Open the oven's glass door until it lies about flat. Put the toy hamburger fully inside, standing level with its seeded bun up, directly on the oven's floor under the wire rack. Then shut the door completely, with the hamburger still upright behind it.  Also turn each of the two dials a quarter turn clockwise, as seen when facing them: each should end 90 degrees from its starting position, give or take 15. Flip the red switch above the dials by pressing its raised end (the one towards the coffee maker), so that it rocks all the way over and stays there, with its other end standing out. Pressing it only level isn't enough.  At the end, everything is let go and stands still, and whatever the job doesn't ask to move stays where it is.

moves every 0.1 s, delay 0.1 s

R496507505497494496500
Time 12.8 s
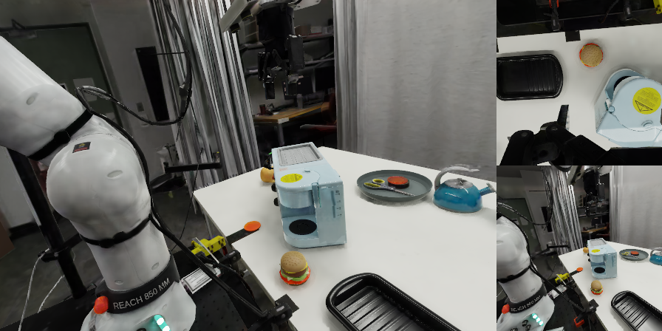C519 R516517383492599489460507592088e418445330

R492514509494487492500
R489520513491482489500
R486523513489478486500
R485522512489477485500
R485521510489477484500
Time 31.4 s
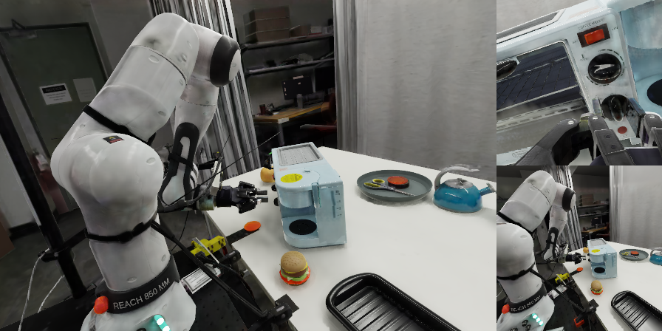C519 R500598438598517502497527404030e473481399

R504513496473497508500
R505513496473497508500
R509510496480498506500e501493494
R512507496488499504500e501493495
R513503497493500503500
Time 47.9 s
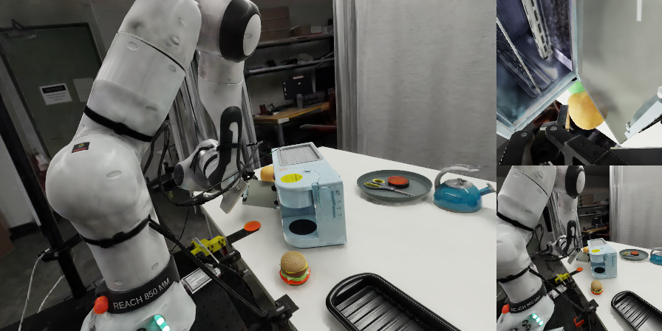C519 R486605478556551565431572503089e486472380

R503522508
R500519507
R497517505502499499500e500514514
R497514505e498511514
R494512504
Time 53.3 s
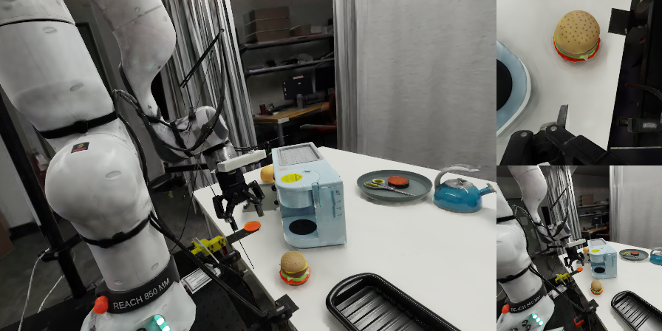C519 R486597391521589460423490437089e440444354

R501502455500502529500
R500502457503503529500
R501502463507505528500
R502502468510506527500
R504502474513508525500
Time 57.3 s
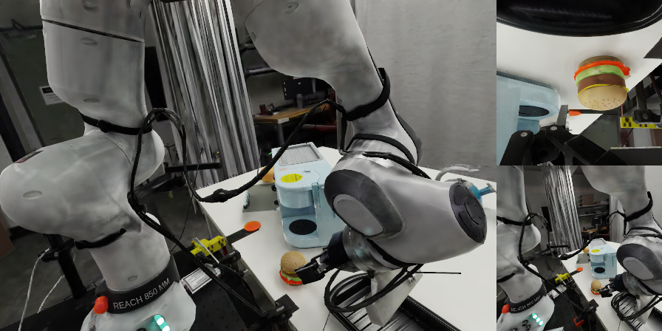C519 R517607363456566561419500442089e487459331

R500498501
R499498500
R499498500
R499498499
R499498499
R499498499
R499498499
R499498499
R499498499
R498499499
R498499500
R497500500
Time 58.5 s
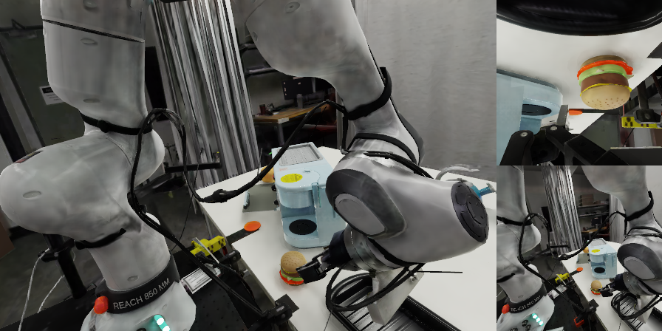C519 R518607364456566561419500441089e487459331

R497500500
hold
hold
hold
hold
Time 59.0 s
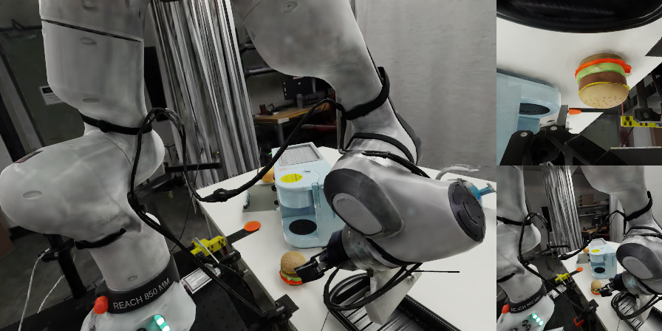C519 R517606364456566561419500441089e487459332

hold
R495512508500499500500
R490522516500497500500
R487529521500497500500
R487535522500497500500e522519492
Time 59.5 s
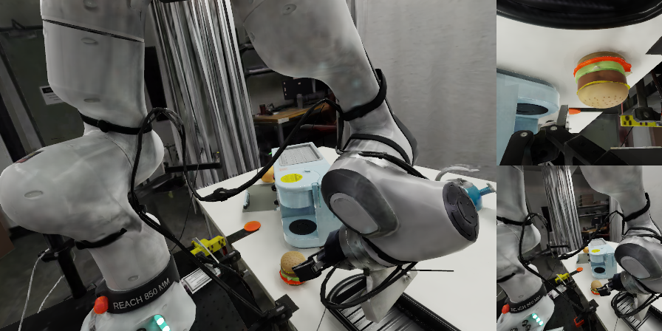C519 R516607366455566561419499441089e487459332

R488535520e523521487
R491533517
R493530513
R495526512
R498521510e513517475
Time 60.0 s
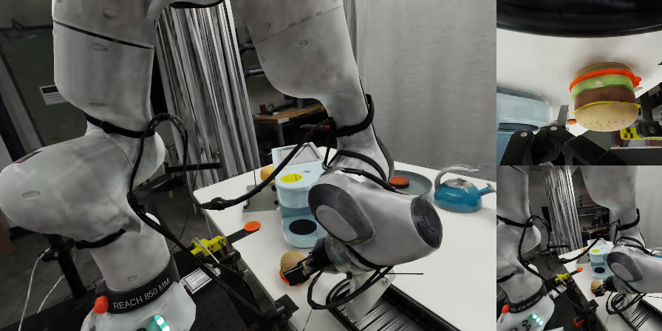C519 R510616372453566559421497439089e492463331

R498518510e511516472
R498516509
R498515505
R499514504
R498513505e507515472
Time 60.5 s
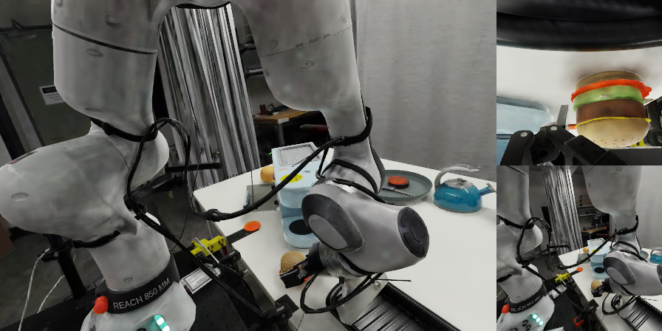C519 R509620375454565560420499440089e495466327

R498513506e506516469
R498513507
R499512506
R501511505e505515476
R502509505e504513480
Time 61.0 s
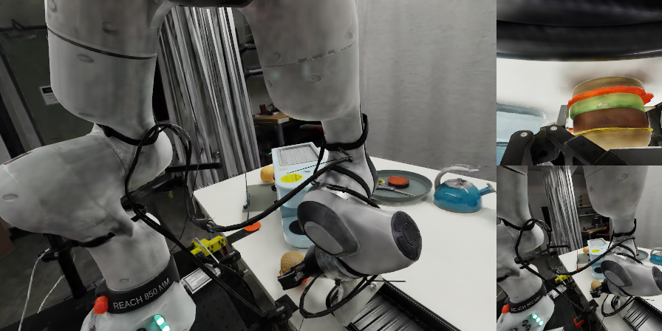C519 R507622376454565560420498440089e496469321

R503507504
R504506503
R504505503
R503505503
R503504503
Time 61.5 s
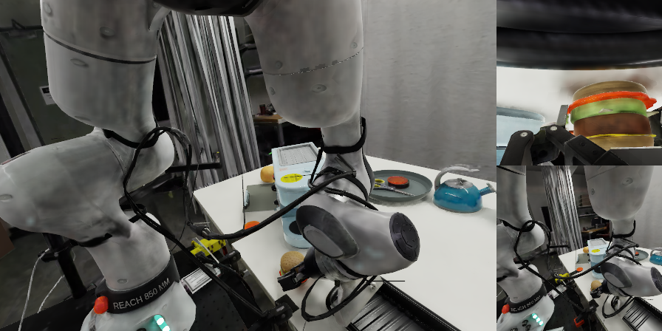C519 R507623376454566559420499439089e496470318

R503502502
R503501501
R503500500
hold
hold
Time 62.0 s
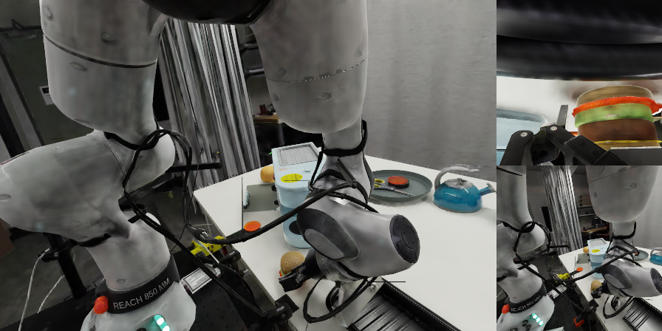C519 R507624377454565560421500439089e497472316

hold
hold
hold
R499499500500499500460
R499499500500499500460
R499499500500499500460
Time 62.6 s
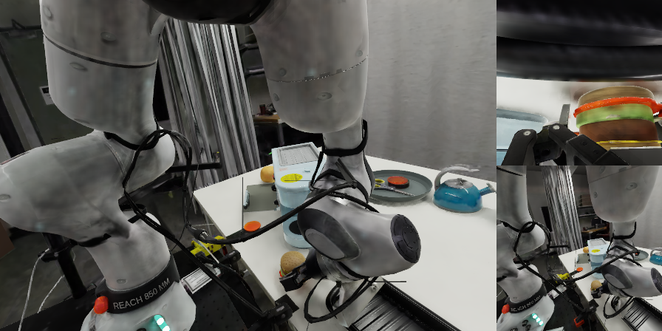C519 R508624377454566560421500439085e497472316

R499499500500500500460
R498500500500500500460
R498500500500500500460
R498500500500500500460
hold
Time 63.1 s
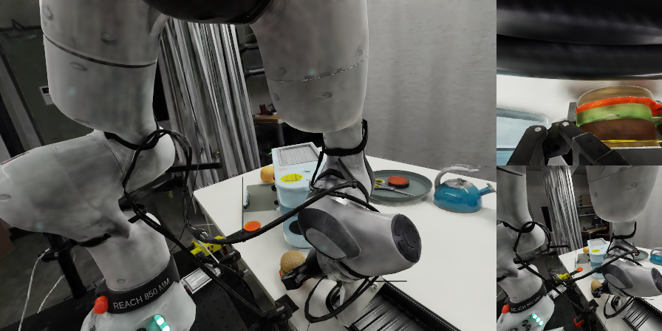C519 R508624377454566560421500439073e496471317

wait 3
R499490499497495497490
R499481498493491493490
R498472489487491492490
R498466480481493490490e453449532
R497466473476498492490e446447536
R496469470473502493490
R494475471472506494490
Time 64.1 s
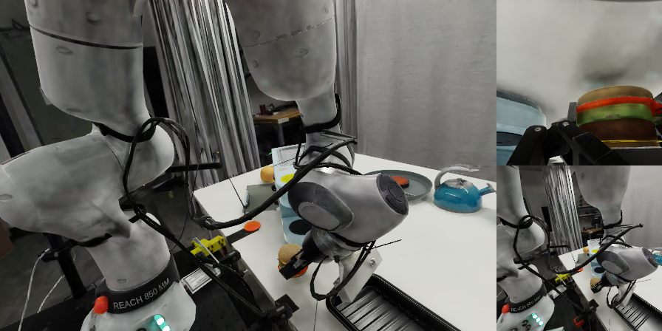C519 R507617375455576547425496434073e488462324

R494480475471509495490
R494483482472511494490
R495485487472512494490
R496487491473513493490
R496488494474514493490
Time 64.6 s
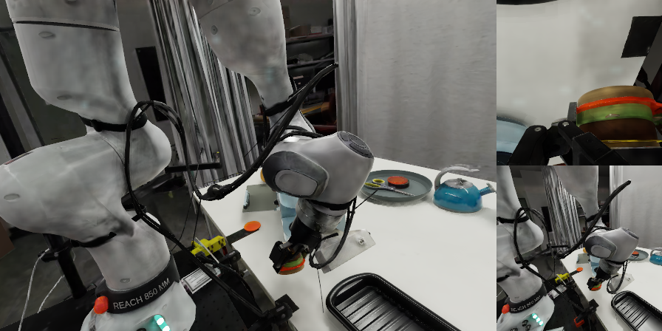C519 R505612369461589525418479447073e475451336

R496490500476515491490
R495491504477516490490
R494492510479518489490
R493493514480518489490
R492493518482519487490
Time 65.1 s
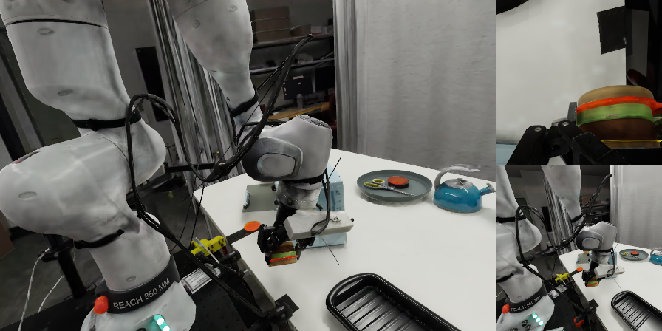C519 R501610372470595505408473471073e466447345

R492494520483520486490
R492494522486522486490
R492494524488523485490
R492494525490523485490
R492494527492524484490
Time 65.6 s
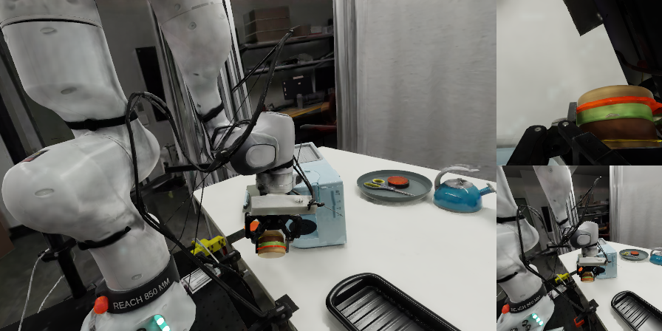C519 R496610380482598492402482500073e460446350

R491494529494524484490
R490494530496524484490
R489494532497525484490
R489494534499525484490
R488494537500525484490
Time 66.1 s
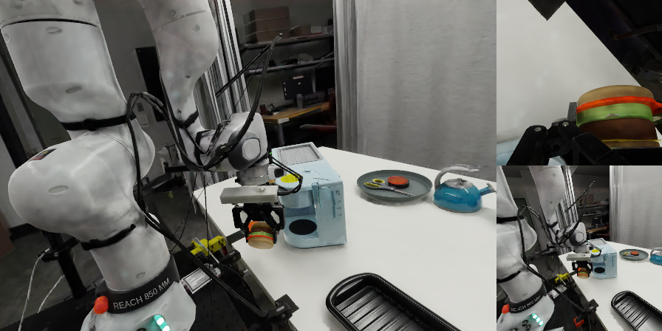C519 R490609391496599486404500530073e457446354

R488494540502525485490
R487494545503524484490
R486495548504523484490
R487496551505523484490
R489497551506522484490
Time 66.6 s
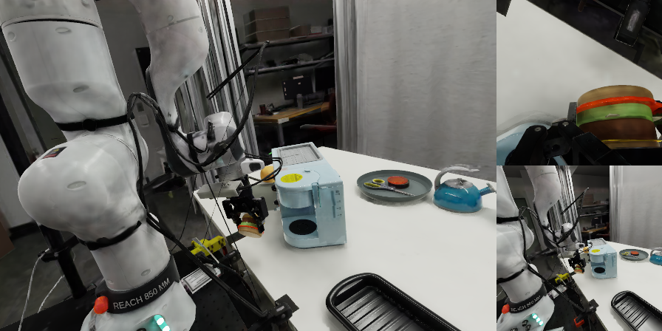C519 R483608404511599487419516556073e456446357

R495497552507521483490
R499498553509520483490
R505499553510518482490
R509500552512517482490
R514500552513515481490
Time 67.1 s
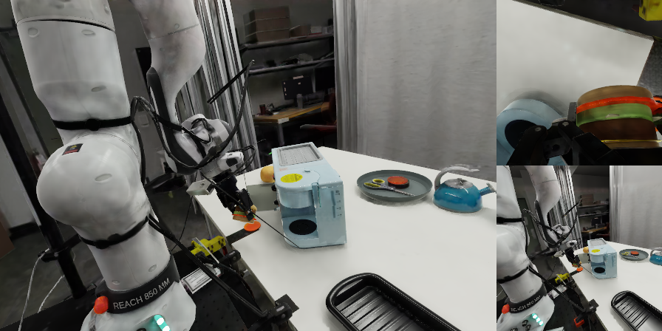C519 R480606419528596492436525573073e457448362

R516500551515514481490
R520500551516512481490
R522501550517510481490
R523501550518508482490
R523502549519506482490
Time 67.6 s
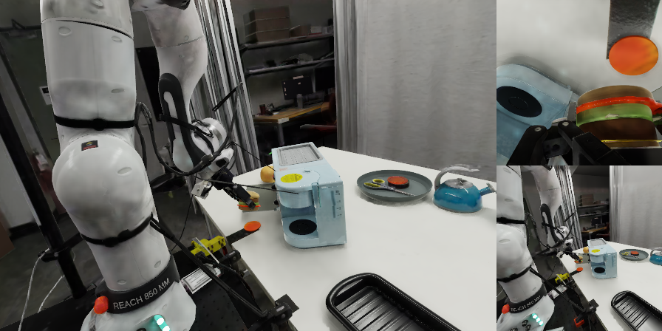C519 R485604437553584505456523587073e461452370

R523502549520504483490
R522502548520502484490
R516504536515502489490e509518525
R514505533513501492490e508517523
R513505530511501493490
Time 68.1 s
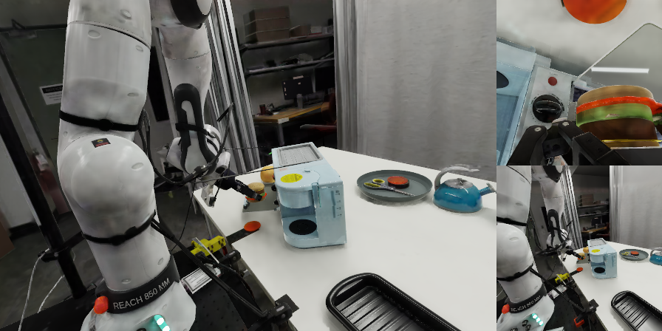C519 R492603451569569520462511592073e465457378

R513503529511500493490
R512504525509500494490
R510505520507500495490
R508508515505501497490
R506511512503501499490
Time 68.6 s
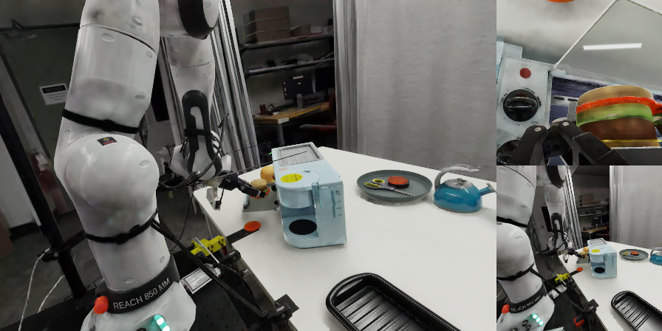C519 R495603459574561528463503593073e467461383

R505512510
R504513509502502500490e516515509
R504513508e517516508
R504513508
R503511507
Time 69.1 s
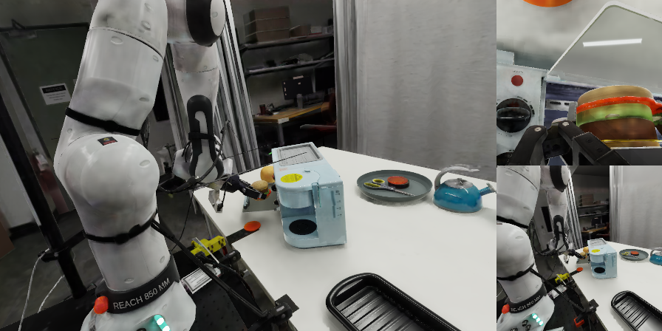C519 R496606460575560528464501593073e469464385

R503507506
R502504506
R502502505
R502502505
R502502504
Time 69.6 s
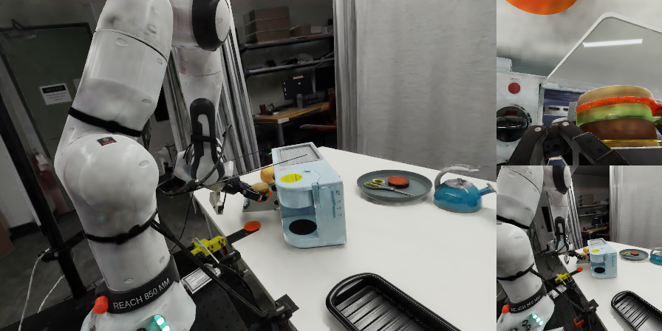C519 R496608461575560528464501593073e471466386

R502502504
R502502502
R501502501
hold
hold
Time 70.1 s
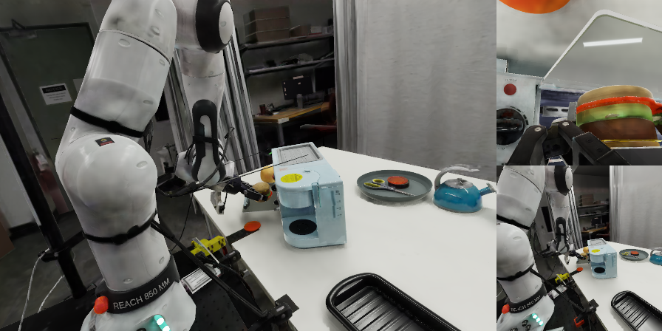C519 R497609462575560528465500594073e473467387

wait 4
R510501504
R521503509
R531506513500500499490
R537510515
R538514515499500499490
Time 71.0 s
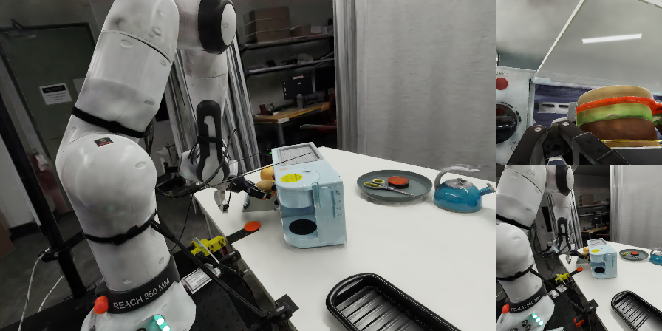C519 R501608464575559529465499594073e474468387

R536516515e524521503
R533515515e524521502
R532514513
R530512512
R526510511498498502490
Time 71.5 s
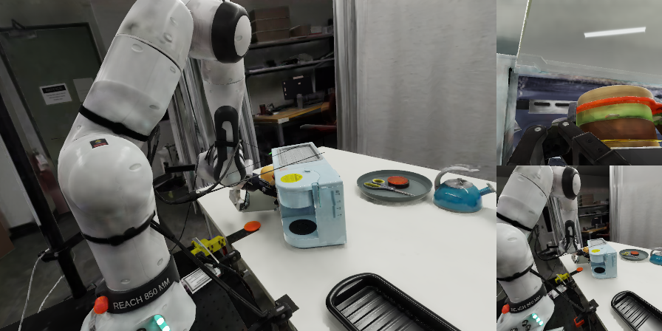C519 R516611469578556528466499594073e481474387

R522509510498498502490
R519509509498498502490
R513509506498498502490
R510510505498497502490e511509498
R508511505498497503490e511510498
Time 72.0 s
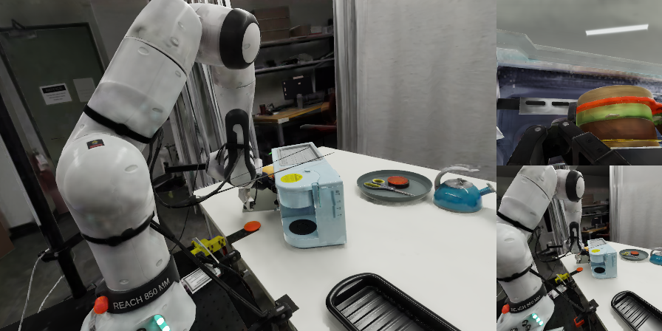C519 R524612471578556528467499594073e485477387

R506510503498497503490
R505511504498498503490
R504511505498498503490
R502509505498498503490
R503509505498497503490
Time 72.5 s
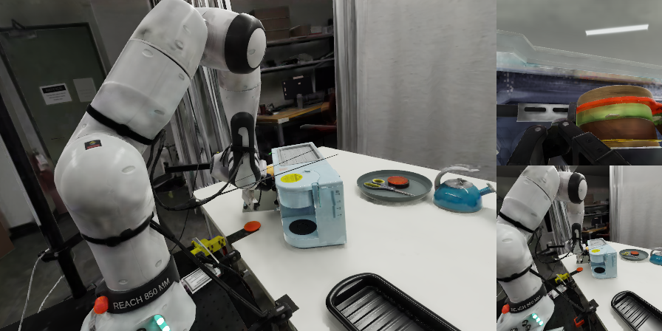C519 R526614471578556528467499594073e487479387

R504510504498497502490
R503509504498497502490
R502509503497498503490e509507497
R501507502497498503490e507506497
R500506502498498503490
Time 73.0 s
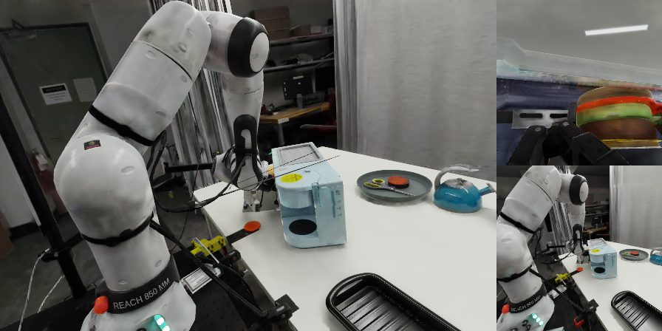C519 R528615472578556528466499594073e489481387

R499505502498498502490
R498504502498498502490
R497504502498498502490
R498503502
hold
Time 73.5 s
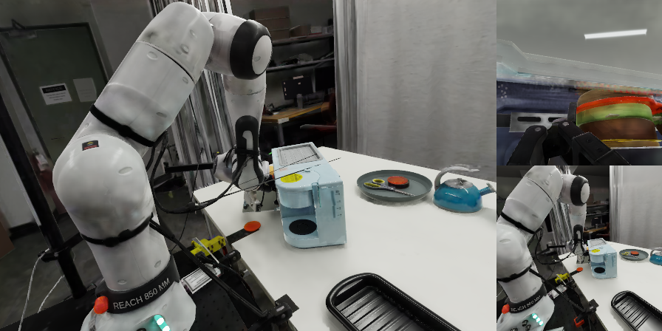C519 R528616473577557528465500594073e490482386

hold
hold
hold
hold
R499501499500500500515
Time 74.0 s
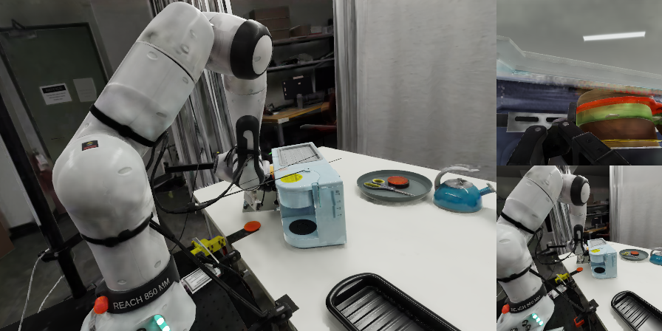C519 R528616473576558529464500593073e490482386

R499501499500500500515
R499501499500500500515
R500500499500500500509
hold
R501497500
